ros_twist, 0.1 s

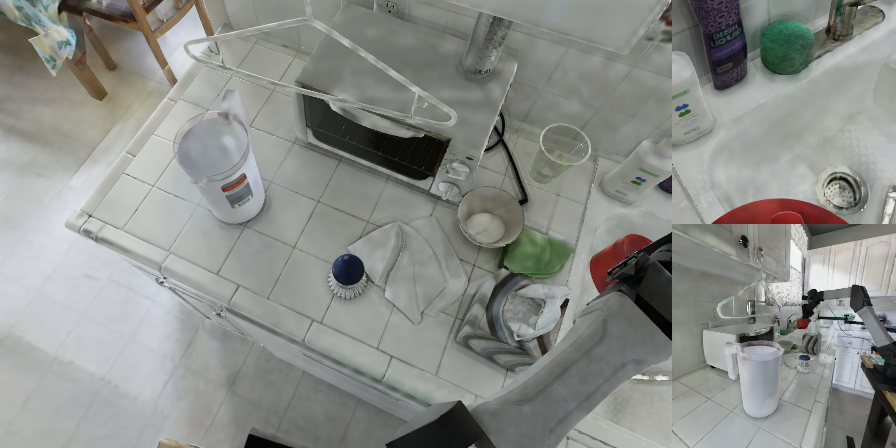R 453 -397 223, 58 -59 -56, -72 -69 -2, 21. Camera 155 -15 800, 39 11 -91, 26 -96 -1

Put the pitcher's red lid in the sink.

twist: {linear: {x: -0.079, y: -0.210, z: -0.223}, angular: {x: 0.14, y: 0.01, z: -0.73}}
gripper: {position: 0.011}
